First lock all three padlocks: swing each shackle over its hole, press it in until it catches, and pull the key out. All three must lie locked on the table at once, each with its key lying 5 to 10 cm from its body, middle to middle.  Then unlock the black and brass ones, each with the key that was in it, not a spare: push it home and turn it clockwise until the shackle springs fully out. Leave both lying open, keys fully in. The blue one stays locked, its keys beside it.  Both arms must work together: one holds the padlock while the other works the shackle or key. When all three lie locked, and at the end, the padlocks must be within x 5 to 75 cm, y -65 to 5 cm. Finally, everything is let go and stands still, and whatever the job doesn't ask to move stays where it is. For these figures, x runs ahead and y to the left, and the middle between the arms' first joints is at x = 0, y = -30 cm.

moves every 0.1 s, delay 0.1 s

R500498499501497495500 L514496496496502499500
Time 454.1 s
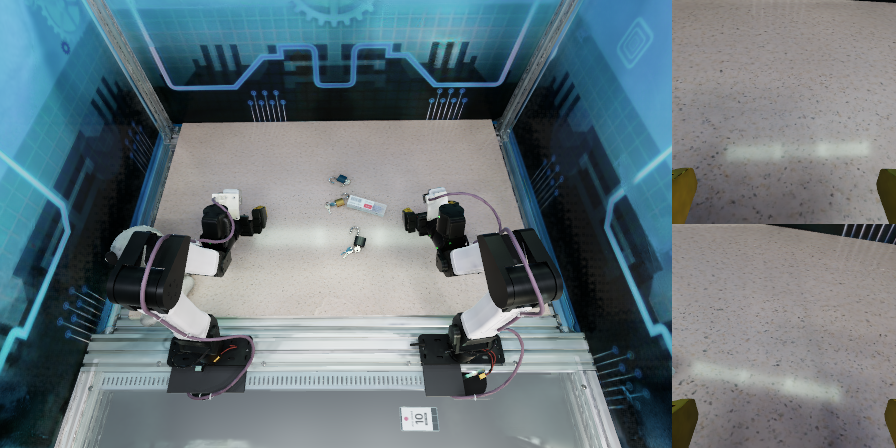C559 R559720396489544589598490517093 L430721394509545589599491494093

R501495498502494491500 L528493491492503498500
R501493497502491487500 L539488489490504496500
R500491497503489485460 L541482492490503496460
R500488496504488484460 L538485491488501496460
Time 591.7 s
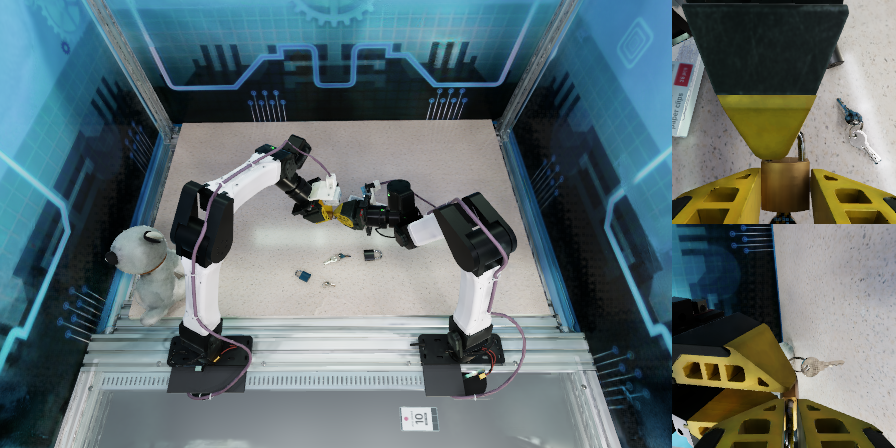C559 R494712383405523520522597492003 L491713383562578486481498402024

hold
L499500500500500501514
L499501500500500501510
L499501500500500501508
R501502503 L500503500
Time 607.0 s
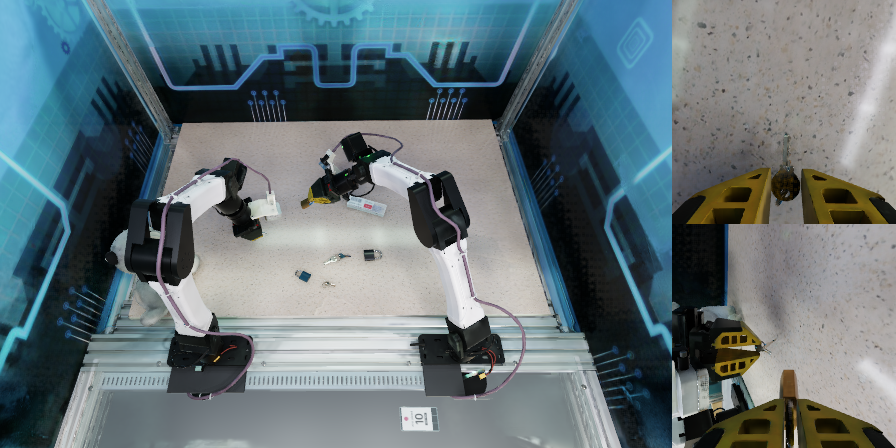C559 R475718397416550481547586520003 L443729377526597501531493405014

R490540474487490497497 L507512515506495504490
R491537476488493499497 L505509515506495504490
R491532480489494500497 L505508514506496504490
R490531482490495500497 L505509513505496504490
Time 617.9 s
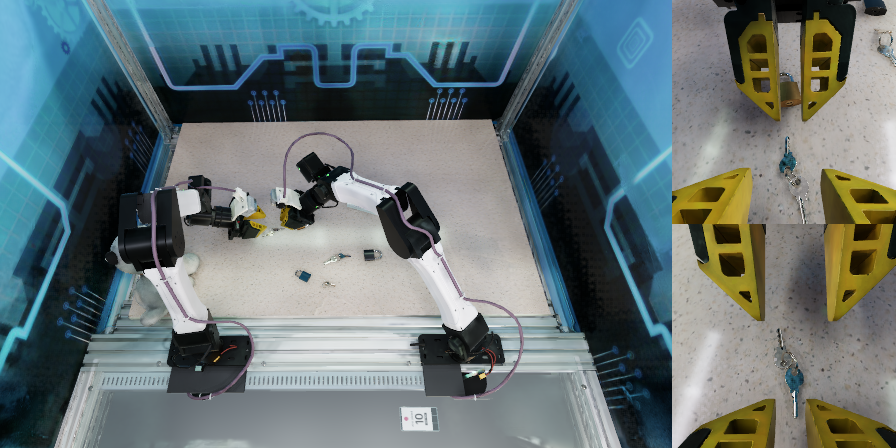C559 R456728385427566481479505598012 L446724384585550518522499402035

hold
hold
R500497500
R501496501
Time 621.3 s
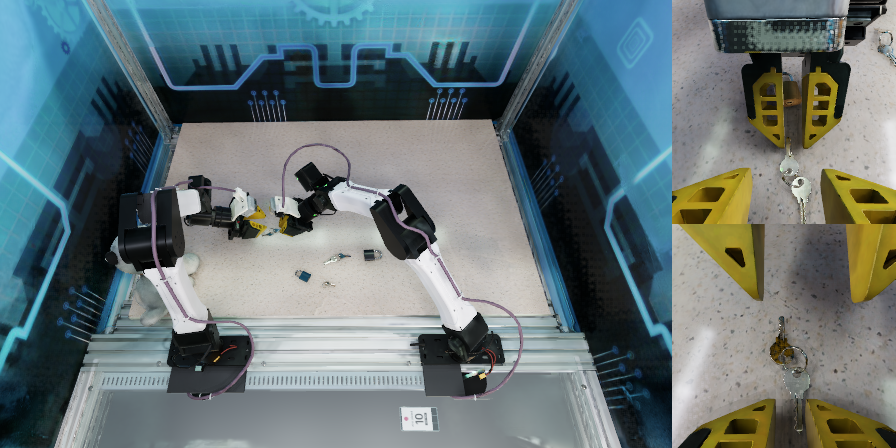C559 R454735384427566482478503598012 L446724384585550518522499402035

R500502500
R501502500
R501502499
R502502499
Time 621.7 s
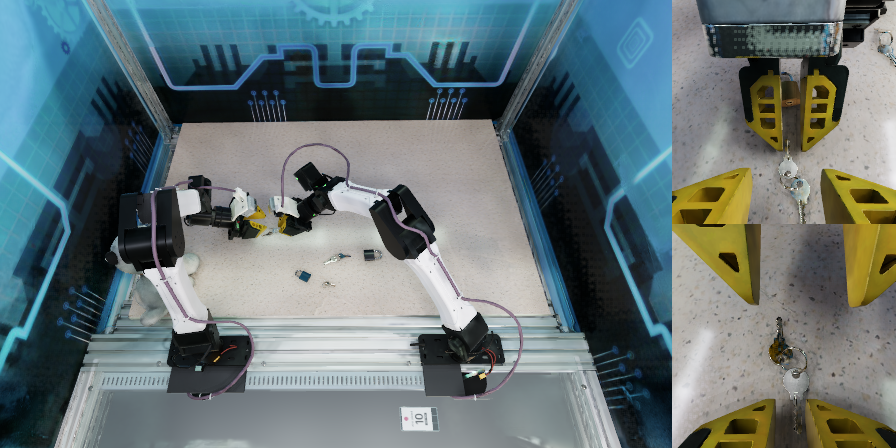C559 R453735384427566482478502598012 L446724384585550518522499402035

R502502499
R502502499
R502502499
R502501499
R502501500
R501501500500500500487
R501501500500500500487
hold
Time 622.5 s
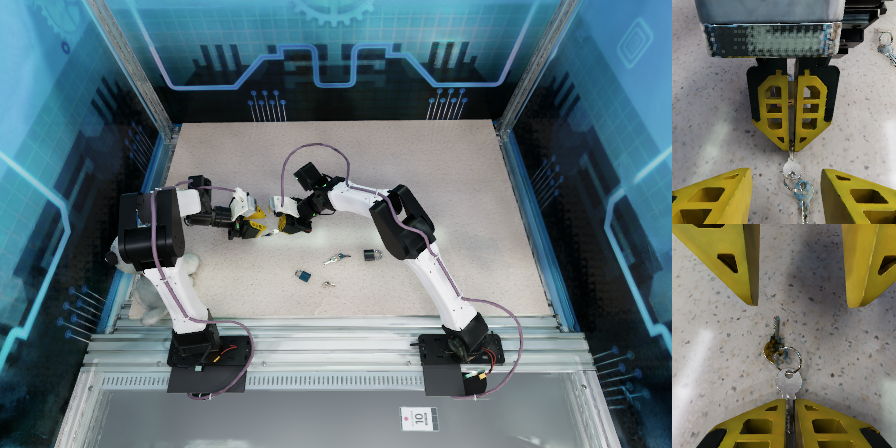C559 R453735384427566482478502598000 L446724384585550518522498402035

R501501499
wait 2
R501489499
R501476499
R501464500
R500452500
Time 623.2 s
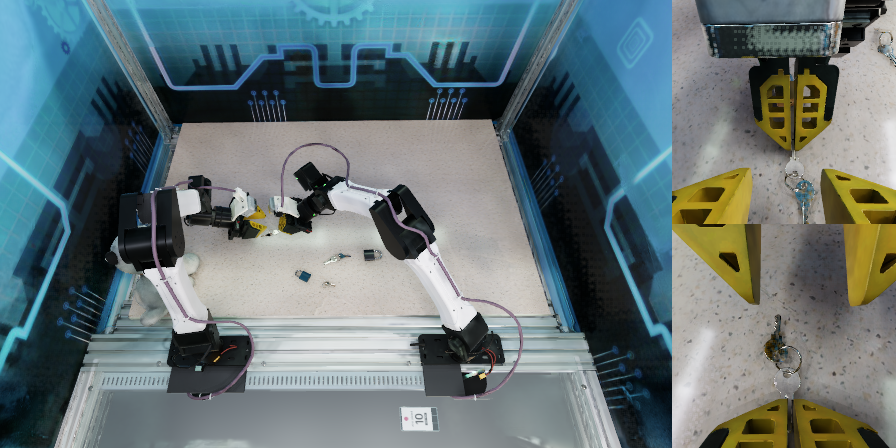C559 R454735383429567481479505598000 L446724384585550518522498402035

R498453502503500502500
R495455505505500505500
R494457505506500506500
R493456506506500507500
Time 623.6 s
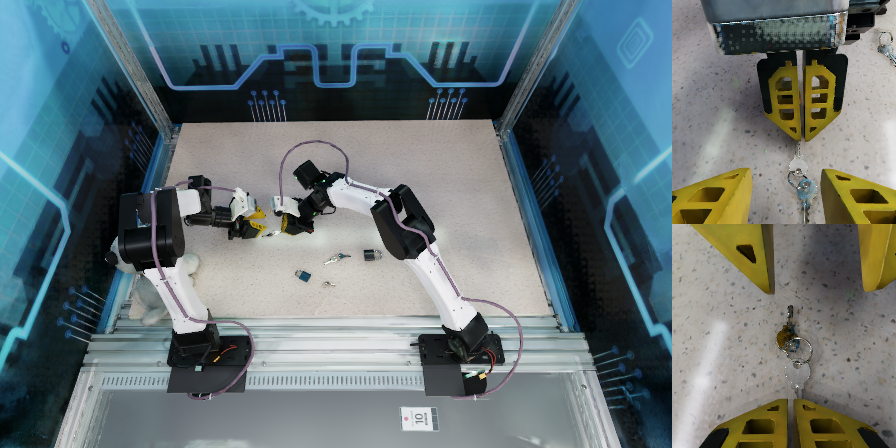C559 R456734382432570478479510597000 L446724384585550518522498402035

R492456507507499508500
R491455507507499508500
R491457507507499508500
R493465506506499507500
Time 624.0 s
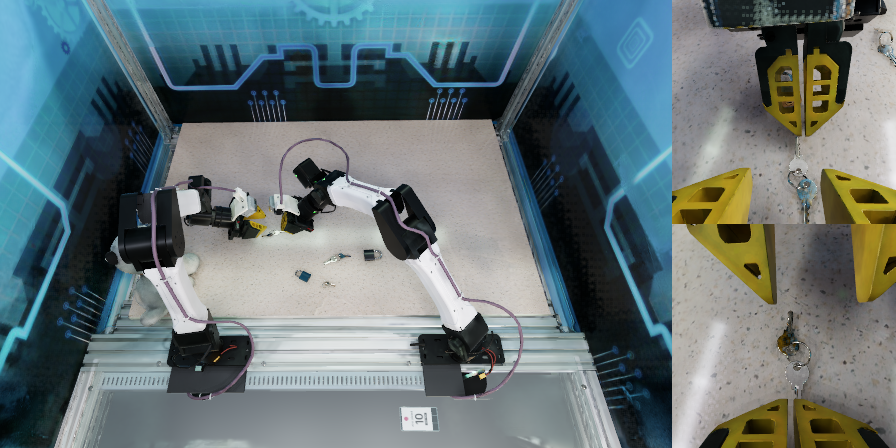C559 R455728383430569481479507598000 L446724384585550518522498402035

R495479503503499505500
R498495500
R499505499
R499506498
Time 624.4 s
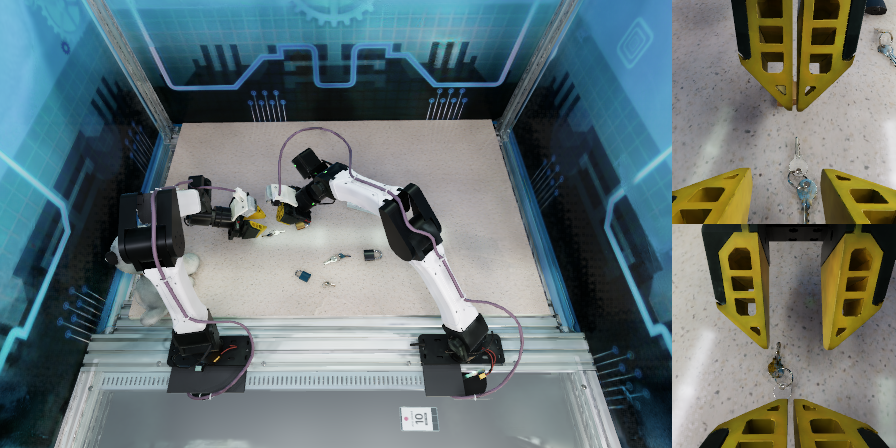C559 R454721384428567483479502598000 L446724384585550518522498402035

R499506498
R500507499
R500507499
R500507500
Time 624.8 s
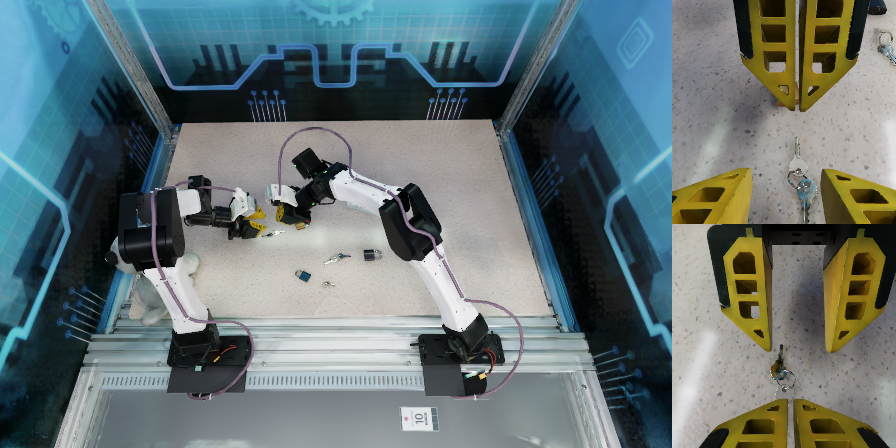C559 R454721384427566482478502598000 L446724384585550518522498402035

R500507500
R501508500
R501508500
R501508499
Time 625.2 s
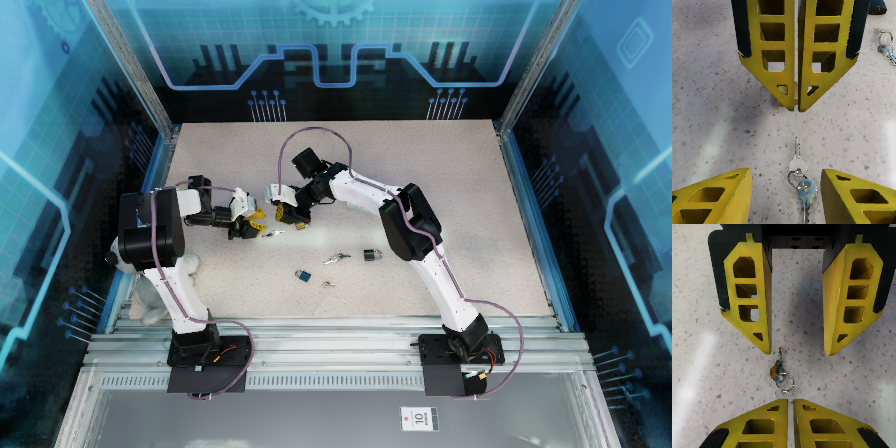C559 R453721384427566482478502598000 L446724384585550518522498402035

R502508499
R502508499
R502508499
R502508499
R502506499
R501503499
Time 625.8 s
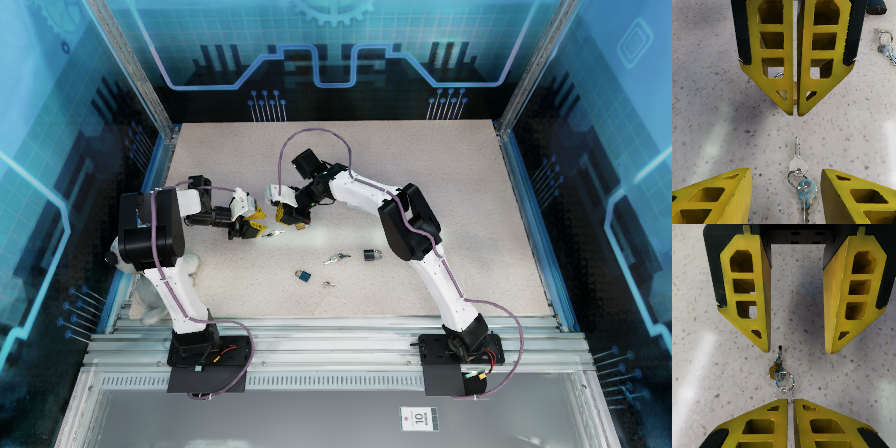C559 R454722384427566482478503598000 L446724384585550518522498402035

R501501500
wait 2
R515503504499496502500 L503501499499499503500
R527505508498492504500 L505503497498498506500
R534506508497489506500 L505503497498497508500
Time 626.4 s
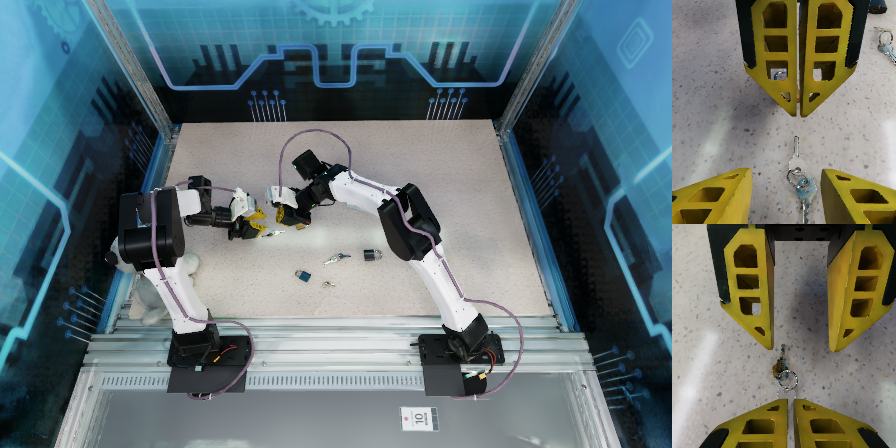C559 R455723384426564479475502597000 L446726383584552517523496403035

R531506508497491504500 L505498501501498507500
R527504503497492505540 L503494505504498507511
R519499498497491506540 L502494506504497506511
R516497496497492507527 L503495505504497506506
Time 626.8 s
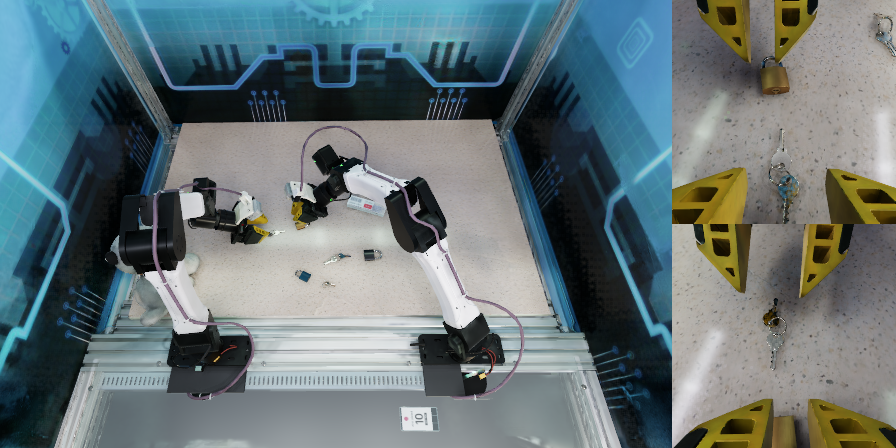C559 R465725390424560475470502595038 L447728381580558516524493403045

R515498495497493506500 L503495505504497505500
R515498498497495505500 L503494507505498505500
R515499499497496504500 L502493507505498504500
R514501497496496503500 L502493508505498504500
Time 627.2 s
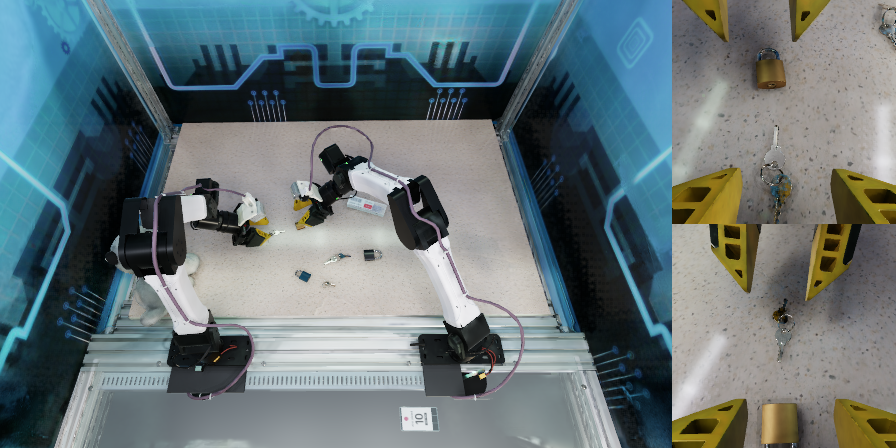C559 R468725390422555471465500594041 L448728380577561516526493404045

R513502496496496502500 L502493507505498503500
R513501497496496502500 L502492507505498503500
R511498498497497502500 L502492507505499503500
R508495499497498502500 L502491507506499502500
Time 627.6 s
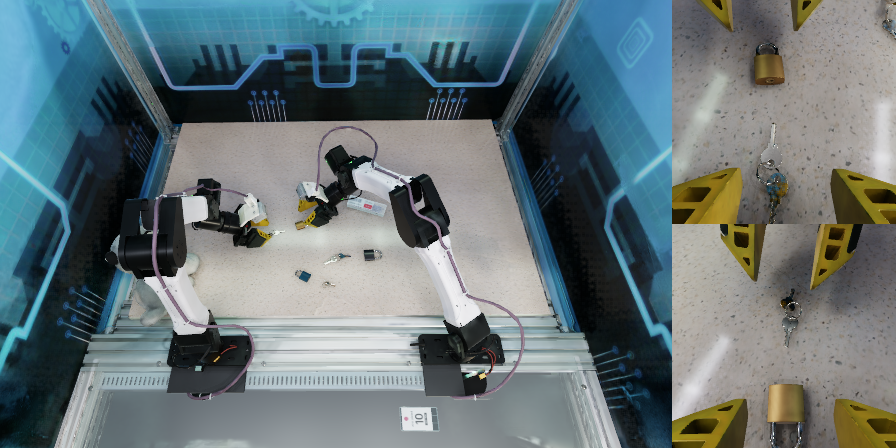C559 R471728390422554467462502592041 L448729379576563516527492404045

R504492499498498502500 L502491508506499501500
R502492498 L502492506505500501500
R502492499 L501496505504500501500
R502492500 L500499502
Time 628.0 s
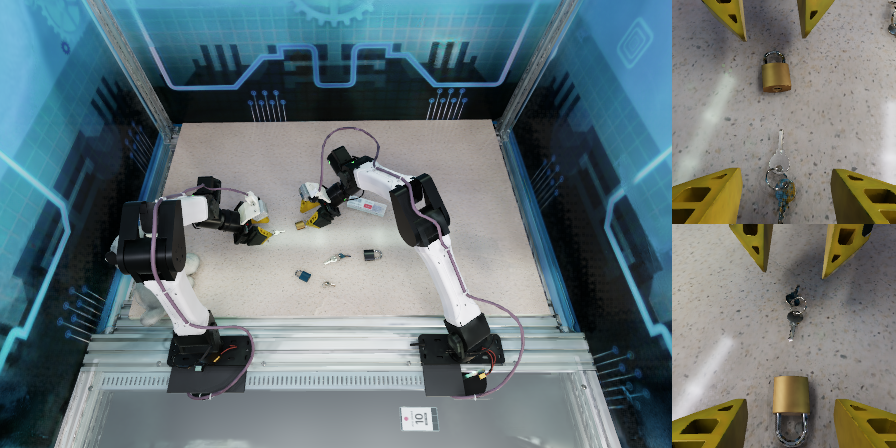C559 R471727389422552466461502592041 L449727381575563520528497404045

R502493501
R502495501
R501498500
hold
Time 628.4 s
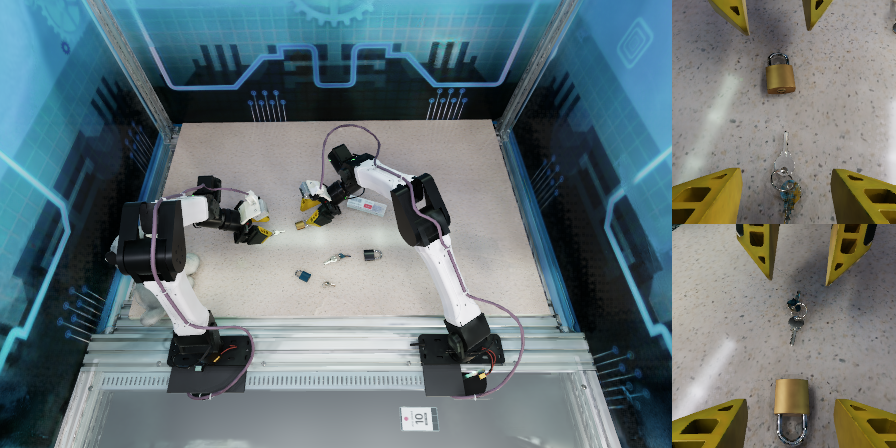C559 R472726389422552465460503592041 L448727381574564520528498404045

hold
hold
hold
R496506499 L504505501500501500500
R493511497 L509511503499503500500
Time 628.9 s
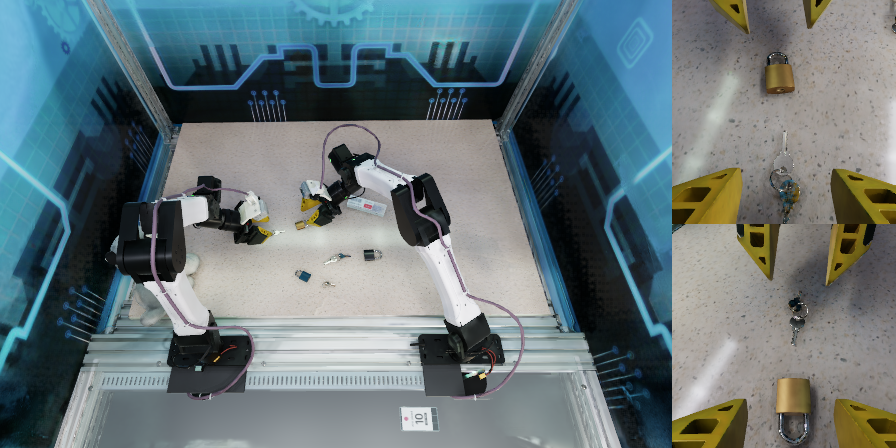C559 R472726389422551465460503592041 L449727381574564520528498404045

R490515496501501500500 L512516504499504500500
R490517496 L512520505498504499500
R491516495 L508520506498502499500
R492517494 L504516506
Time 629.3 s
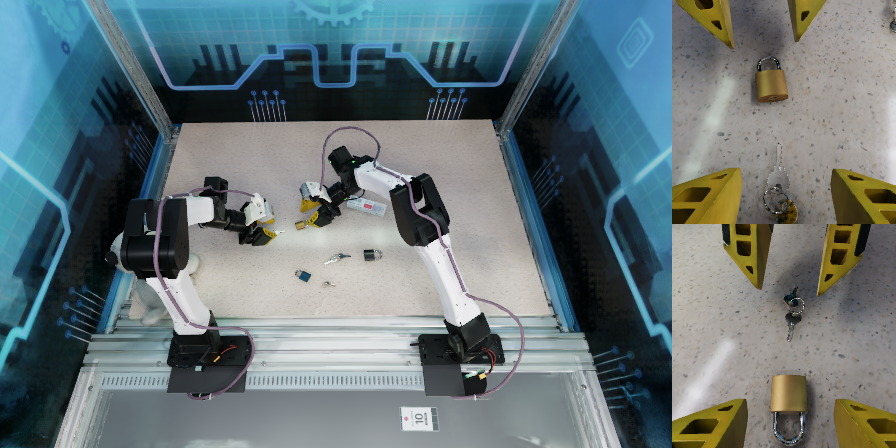C559 R471728390421551466461502592041 L452730381575564517524498403045

R494518494 L502511506
R496520494 L502512504
R497520494 L502514502
R497517494 L502514501497501500500
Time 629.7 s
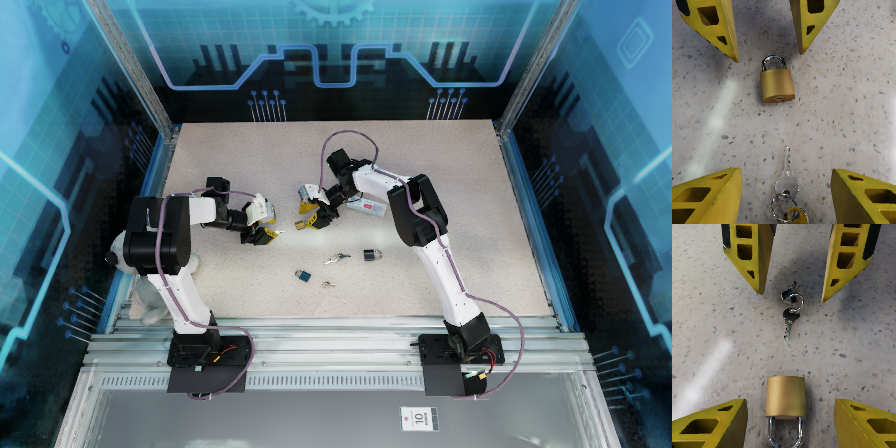C559 R470731390421551466461501592041 L452731383575563519524501403045

R497513494 L501513500496501500500
R497510494 L501513499496500500500
R497509494 L501512500497500500500
R498509493 L501512500
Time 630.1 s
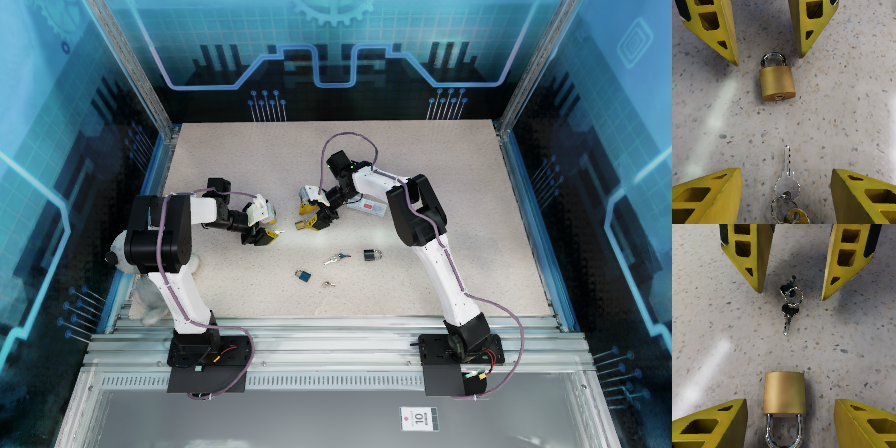C559 R470732390421551466462502592041 L452732383575563519524501403045

R498508494 L501515499497500500500
R498505497 L501517499496500500500
L501517498496500500500
R501501502 L501516497495500500500
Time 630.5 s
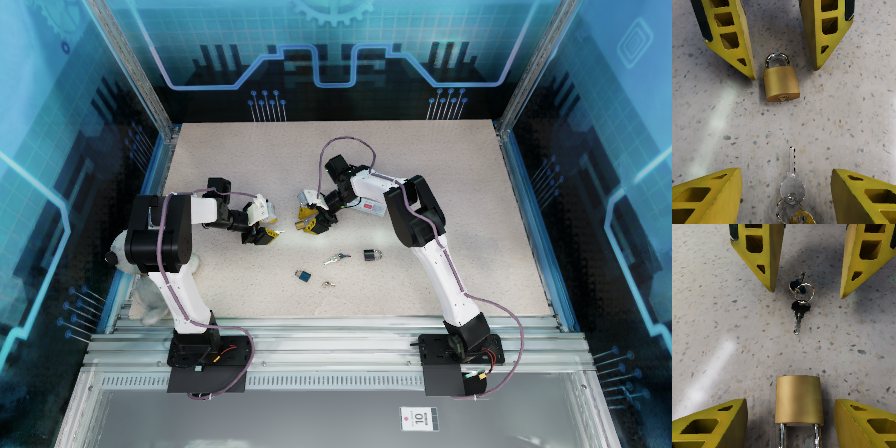C559 R469734388421551465461503592041 L452732383575563519523501403045

R502501502 L501513497496500500500
L500513497496500500500
L500513497496500500500
L500513497496500500500
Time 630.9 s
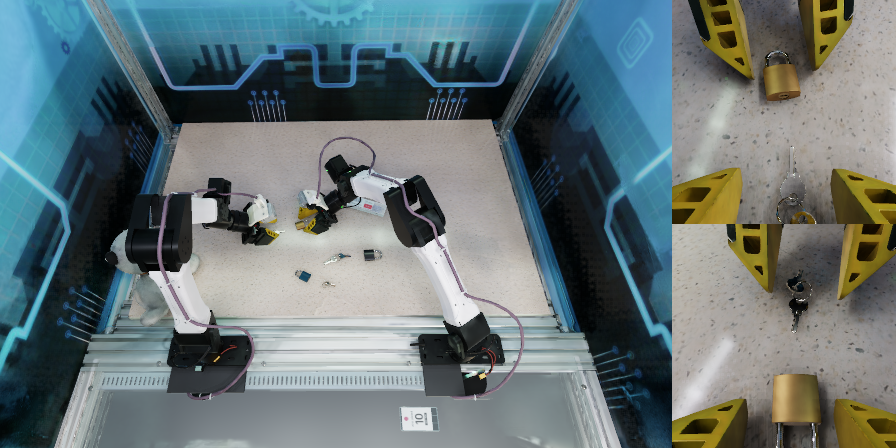C559 R469735388422552466462503592041 L453733383575563519523501403045

L500511497496500500500
L500506498
L500502500
L500502500
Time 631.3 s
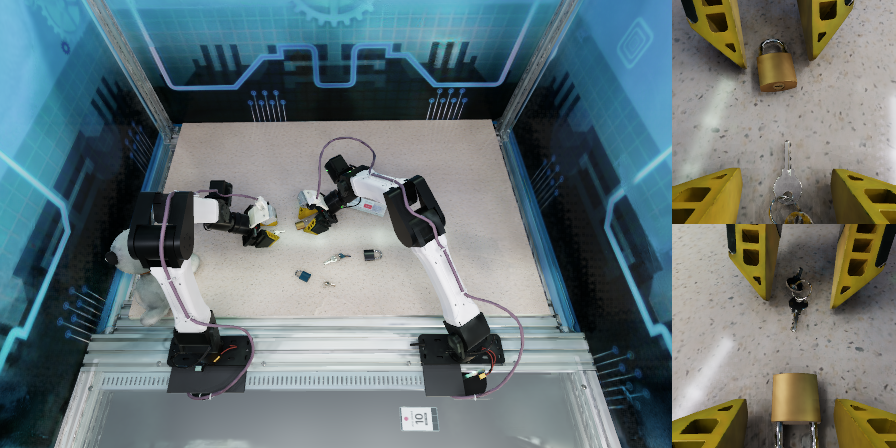C559 R469735388422552466462503592041 L453735383576563517523499403045

L500502500
L500502500
R500499500500500500460 L500502499499500500460
R499498500500500500460 L500502500499500500460
R500499500500500500477 L500501499499500500476
R500499501500501500477 L500502499499500500482
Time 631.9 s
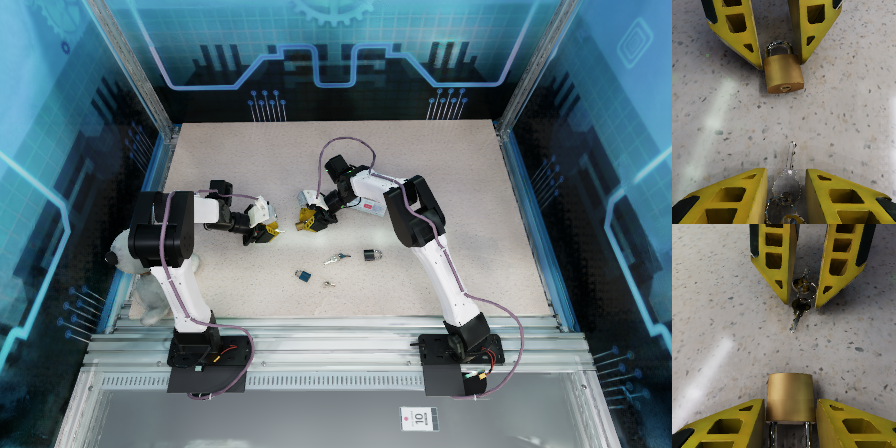C559 R469735388422552466462503592023 L453735383576563518523500403019

R500499501500500500477 L500501499499500500482
L500501499499500500482
hold
L499501498
L499501499
L499501499
L499501499
L499501498
L499501498
L499501498
R499499500500500500514 L499501498499500501516
R499499500500500500514 L499501499499500501517
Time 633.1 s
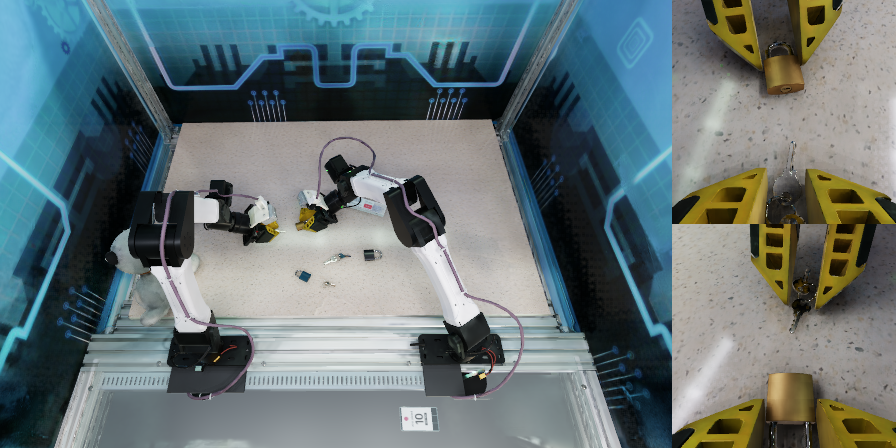C559 R469735388422552466462503592024 L453735383576562518523499403020

R500499501500500500512 L499501498499500501514
L498501500
R499499501 L498501500
L498501500
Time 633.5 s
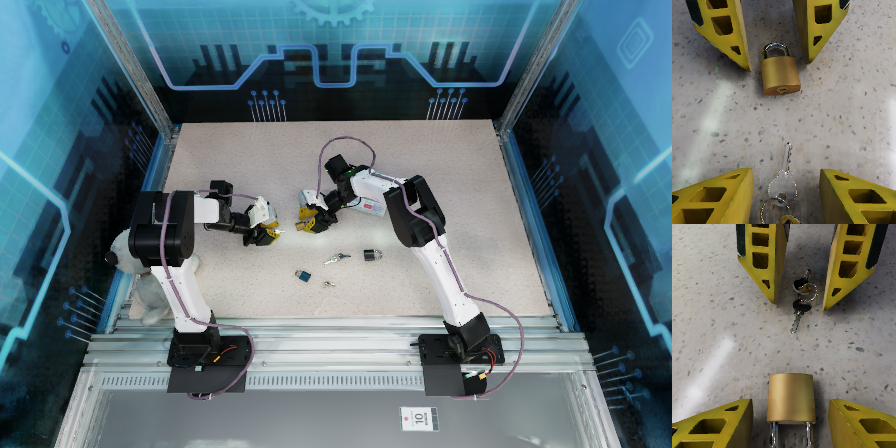C559 R469734388422552466462503592036 L453735383577562517523498403033

R499491500 L498492501
R500482501 L498484501
R495473499501502498500 L496474500500500500500
R489466497502503496500 L495464500502500498500
R481470495503506493486 L491463500504500495500
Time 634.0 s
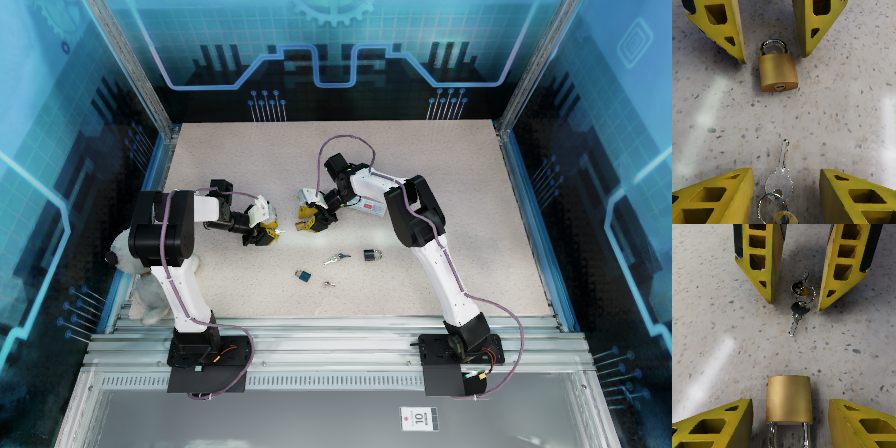C559 R469734388423554466463506593036 L453734381576564513523493403033

R475470493505507493486 L489464503508501492500
R474474494506507494492 L487469505509501490500
R482478499506506497500 L493472505509502491500
R486482503506507498500 L497472505510502491500
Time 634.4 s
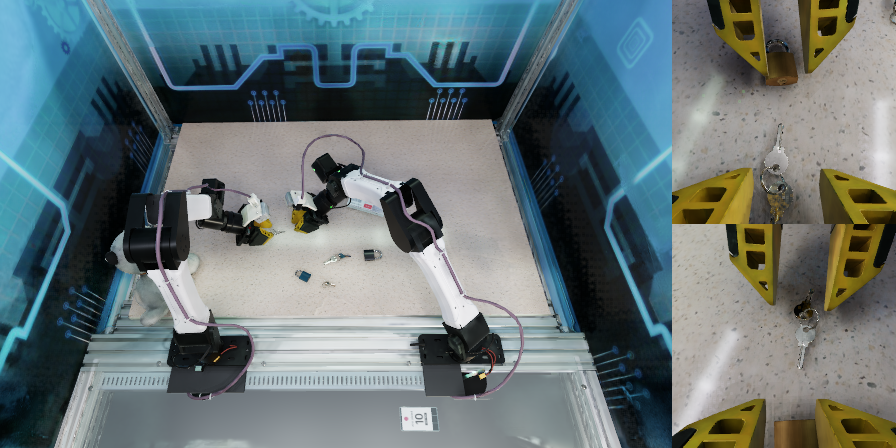C559 R463731384427561469467509594022 L448731381577562515525491404033

R488483505506507499500 L499474505510502490500
R488482504506506500500 L497474505510502490500
R486481500506505500500 L496476504509501491500
R485481498506505501500 L497477503509502491500
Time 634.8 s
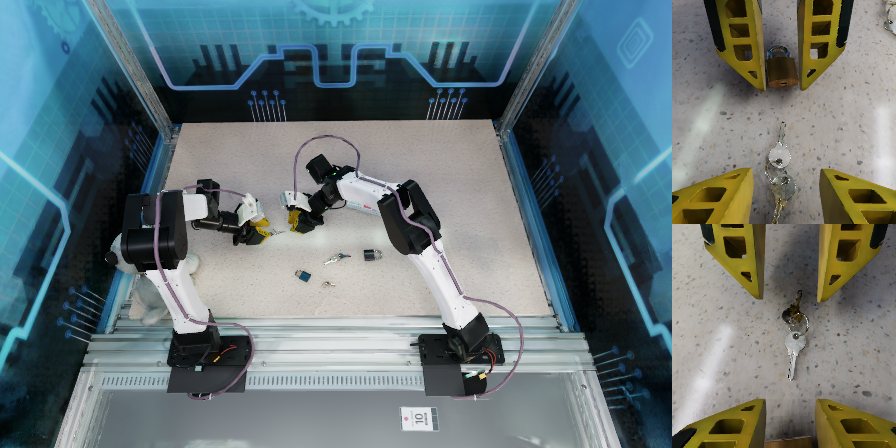C559 R461732384429565474473509596022 L447730381579559516525493403033

R486481498506505501500 L497478503508501491500
R487481499506505501500 L498479503508501491500
R490481501506504502500 L499480503507501492500
R493481502506503503500 L500481502507502493500
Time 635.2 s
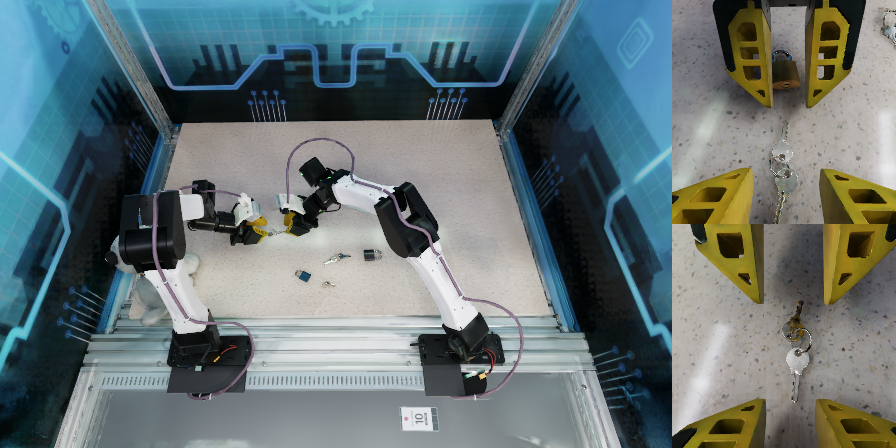C559 R458733383430568477476508597022 L446729381581556517525494403033

R495480503506502503500 L501482502506502494500
R496479503505501504500 L501483503506501494500
R495479502505501504500 L500483504506501494500
R495478502505500504500 L500484504506501495500
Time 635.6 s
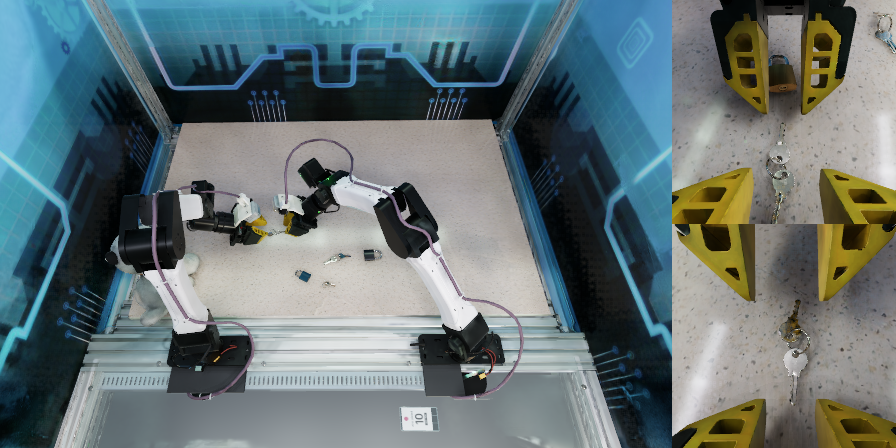C559 R458733383430568478478508597022 L446728381583553517524494403034

R495480502505500504500 L501487503505501497500
R496487501504500503500 L501490503504500498500
R498497499 L501492502503500499500
R500504498 L500494502
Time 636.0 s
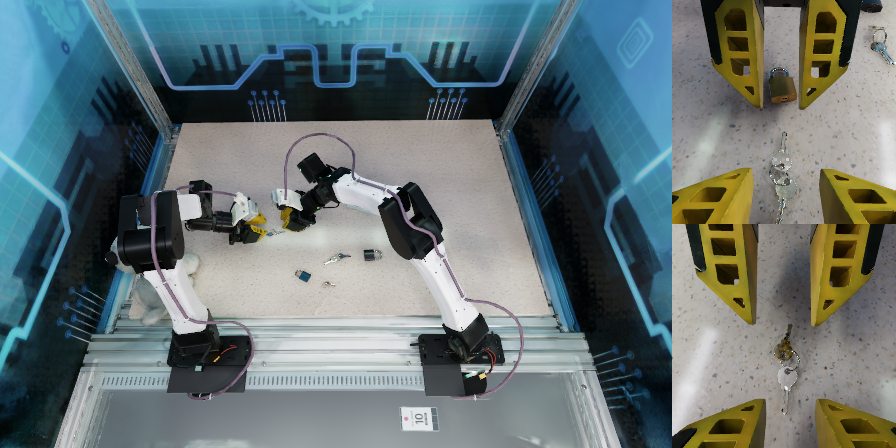C559 R456726384427566482478502597022 L446725381585550518523496403034

R501506499 L500497502
R501504500
R501504500
R501504500
R501503500
R501503500
R501503500
R501503500
R501503500
R500503500
R501503500
R501503500
R500503500
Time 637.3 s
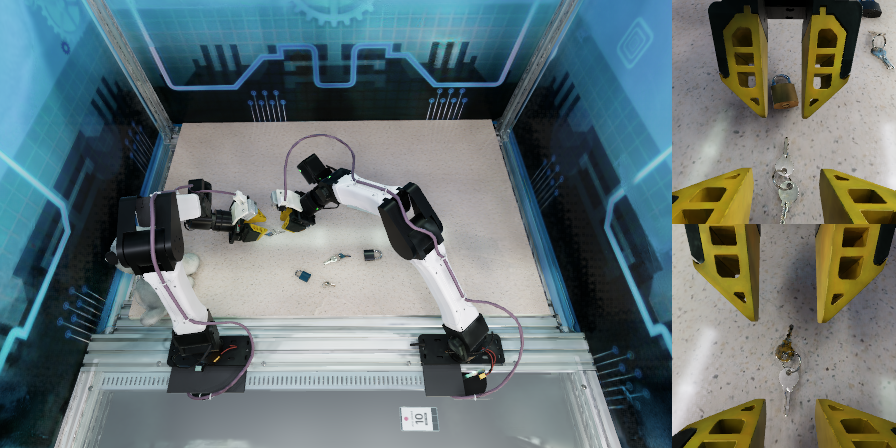C559 R456727384427566482478502597022 L446724381585549519523498403034

R500503500
R500503500
R501503500
R499507499
R497512498499502500500
R496516498
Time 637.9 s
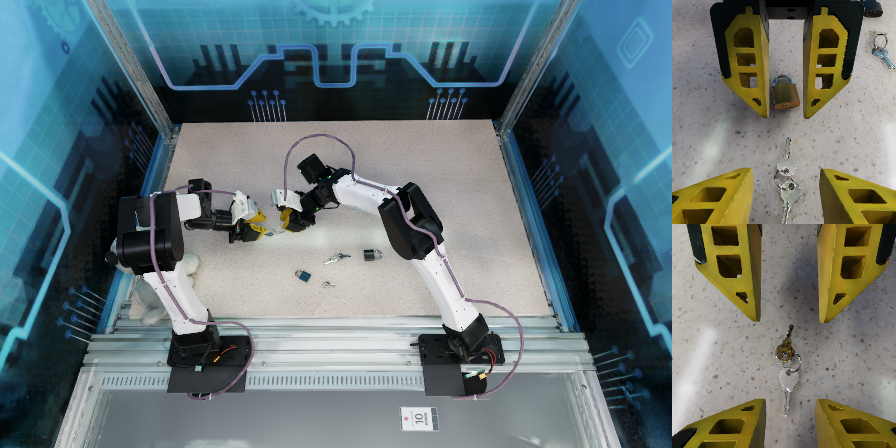C559 R456727384427566482478502598022 L446724382585549519523498403034

R495519497499503499500
R494515498
R495515498
R497517498
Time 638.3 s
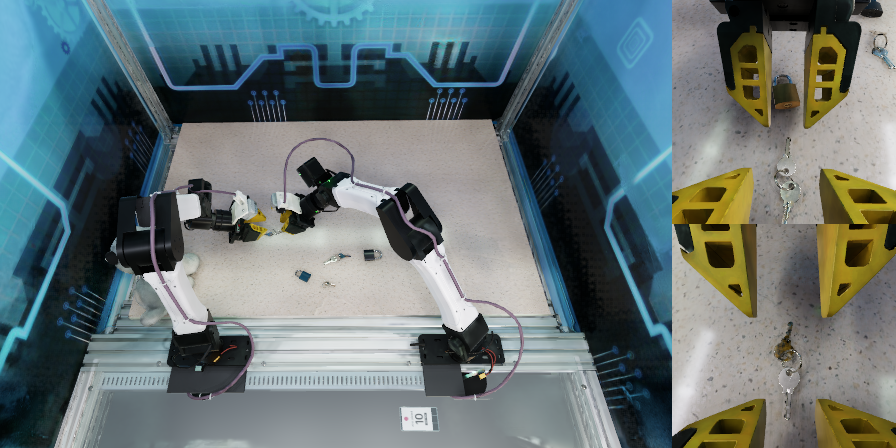C559 R456729384427566484480502598022 L446724382585550519523498403034

R499518498
R499517498
R498515498
R498513498
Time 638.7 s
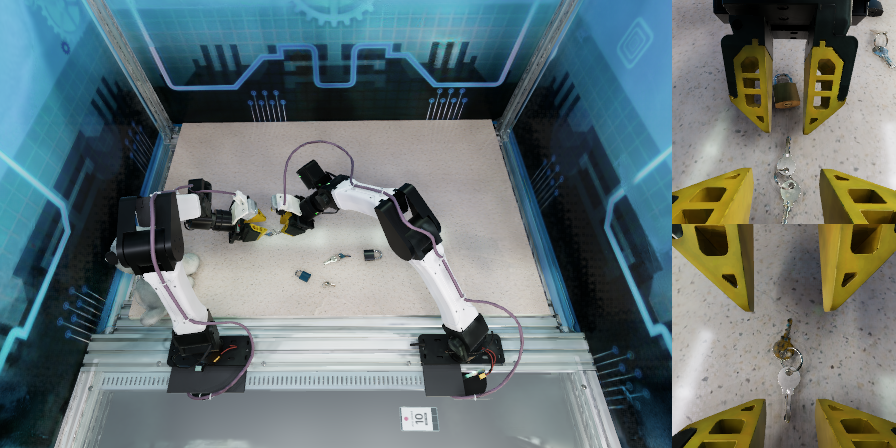C559 R456731384427566484481502598022 L446724382585550519523498403034

R499512498
R499514498
R499516497
R499515497
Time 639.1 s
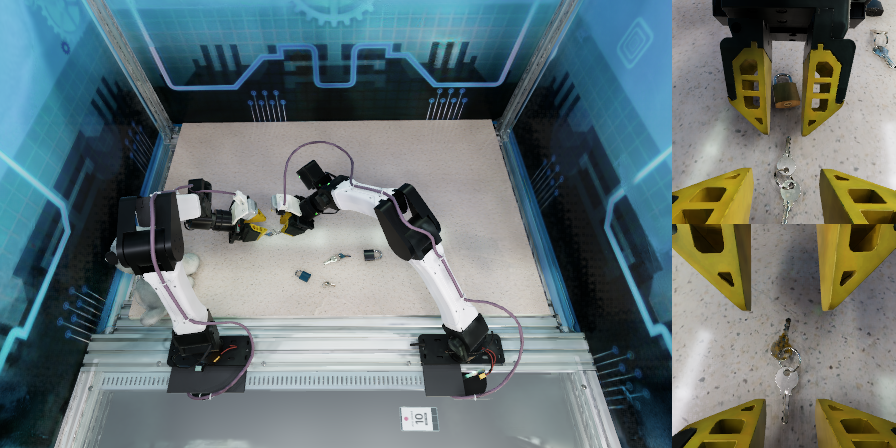C559 R455732384426566484481502598022 L446724382585550519523498403034

R499514497
R499512497
R499511497
R499511497
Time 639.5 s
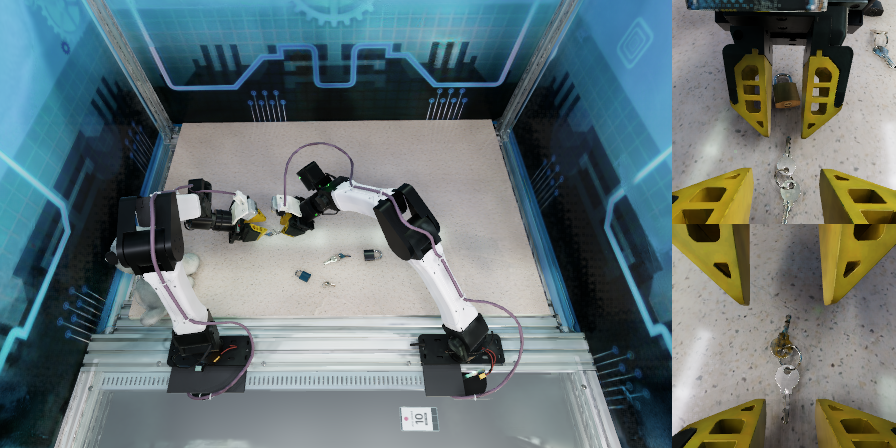C559 R456732384427566484481502598022 L446724382585550519523498403034

R499511497
R499510497
R499507498
R499502499
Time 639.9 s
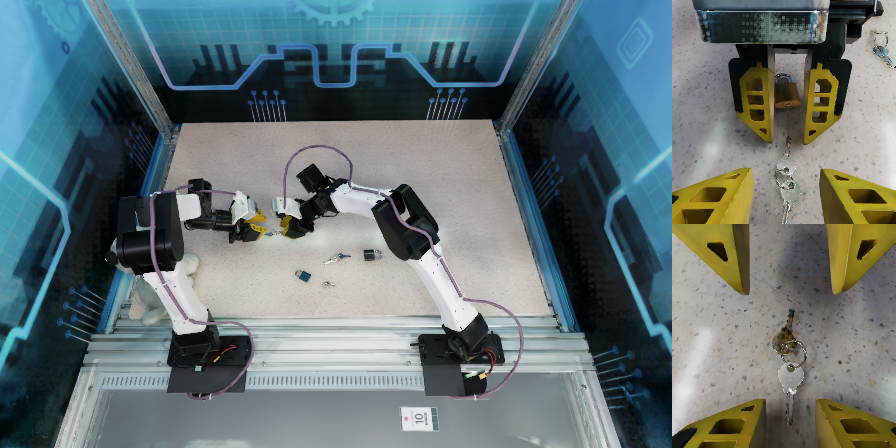C559 R455735383427566484481503598022 L446724382585550519523498403034

hold
hold
hold
R501501500500500500478
R501501500500500500478
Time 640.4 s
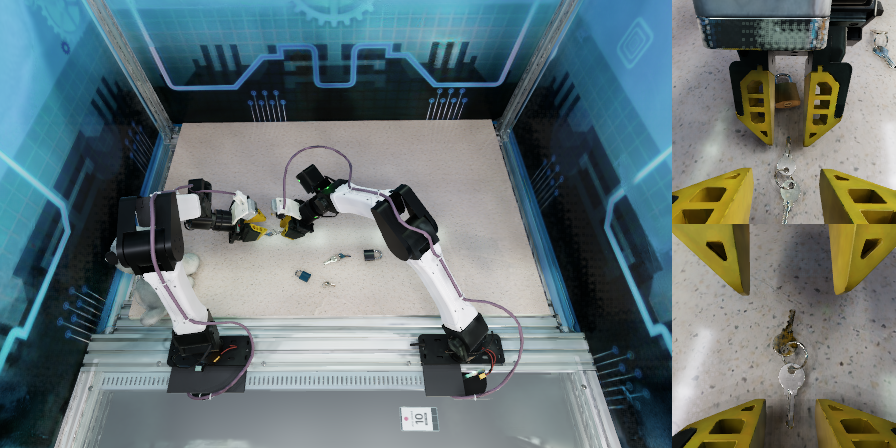C559 R455735383427566484481503598007 L446724382585550519523498403034

R501501500500500500493
hold
hold
hold
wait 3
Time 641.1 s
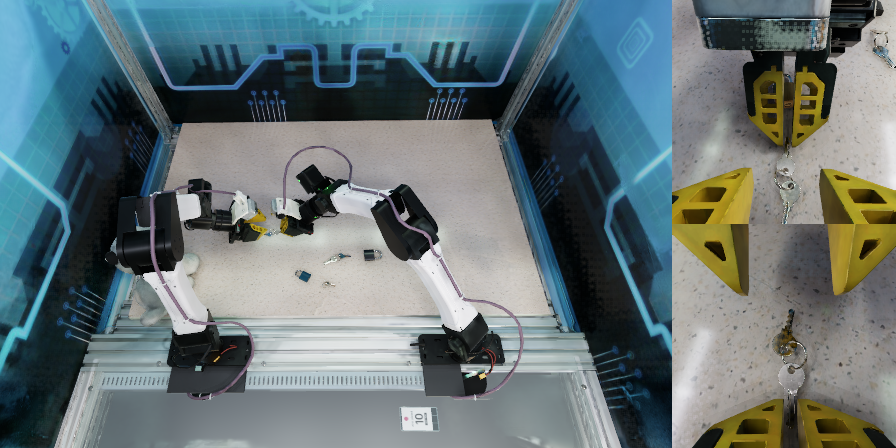C559 R455735383427566484481502598004 L446724382585550519523498403034

hold
R501488499
R501475500
R501463500
R500451500
R499451502
R497452504503500503496
R495453506504501504496
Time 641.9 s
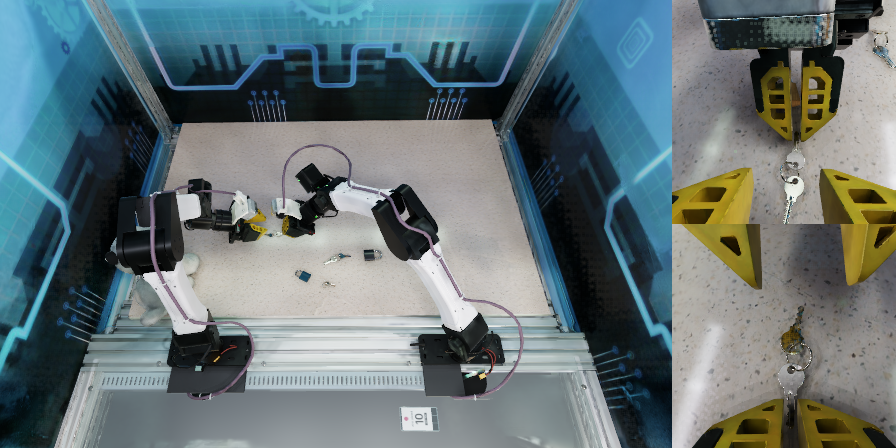C559 R457735381430569480481509598004 L446724382585550519523498403034

R494453507506501505496
R493453508506500506496
R492453508506500506496
R492457508506500506496
